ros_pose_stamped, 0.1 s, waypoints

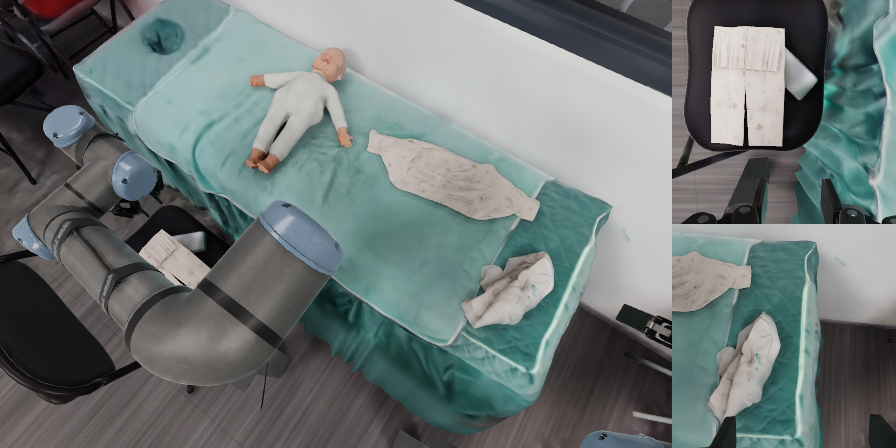R 375 -349 402, 45 1 -89, 3 -100 0, 87. L 161 630 181, 0 -1 -100, 99 -11 0, 40. Camera 45 32 1004, 34 21 -92, 52 -86 0
right_pose: {position: {x: 0.3750, y: -0.3486, z: 0.4025}, orientation: {x: -0.972, y: -0.014, z: -0.233, w: 0.001}}
right_gripper: {position: 0.0875}
left_pose: {position: {x: 0.1610, y: 0.6298, z: 0.1812}, orientation: {x: 0.744, y: 0.669, z: -0.002, w: 0.003}}
left_gripper: {position: 0.0401}

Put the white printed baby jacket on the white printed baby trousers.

left_pose: {position: {x: 0.1572, y: 0.5856, z: 0.2232}, orientation: {x: 0.740, y: 0.673, z: -0.002, w: 0.002}}
left_gripper: {position: 0.0399}
